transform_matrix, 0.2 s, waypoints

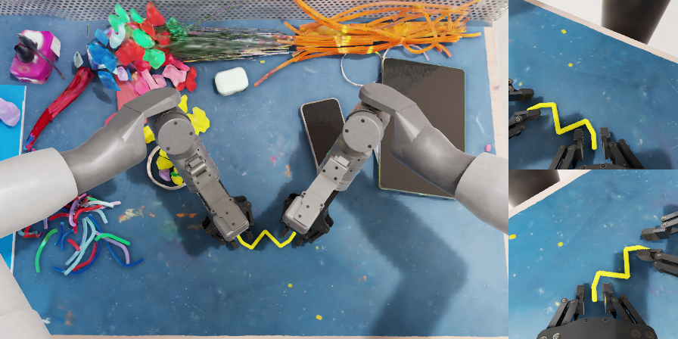R 267 -25 23, -60 37 -71, 53 85 -1, 23. L 256 68 25, -57 -44 -69, -61 79 0, 22. Camera 168 38 1018, 21 1 -98, 6 -100 0
right matrix: -0.599 0.526 -0.603 0.267 0.377 0.850 0.367 -0.025 0.706 -0.007 -0.708 0.023; gripper: 0.023
left matrix: -0.552 -0.608 -0.570 0.256 -0.421 0.794 -0.439 0.068 0.720 -0.003 -0.694 0.025; gripper: 0.022

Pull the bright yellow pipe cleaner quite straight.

right matrix: -0.599 0.524 -0.605 0.266 0.375 0.852 0.367 -0.024 0.708 -0.007 -0.707 0.019; gripper: 0.022
left matrix: -0.557 -0.606 -0.568 0.257 -0.427 0.796 -0.430 0.070 0.712 0.003 -0.702 0.021
